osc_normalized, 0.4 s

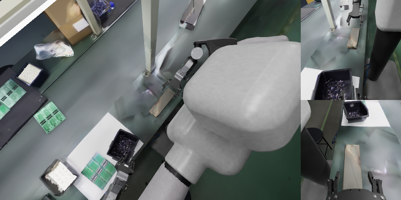R 185 -92 89, 0 81 -58, 100 0 0, 69. L 133 315 122, 25 -72 -64, -97 -24 -10, 27. Camera 118 163 873, 15 -19 -97, -78 -62 0

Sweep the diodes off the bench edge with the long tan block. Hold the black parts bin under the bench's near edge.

[0.009, -0.009, 0.003, -0.001, -0.003, -0.008, -1.00, 0.013, -0.003, 0.005, 0.001, -0.008, 0.003, 0.21]
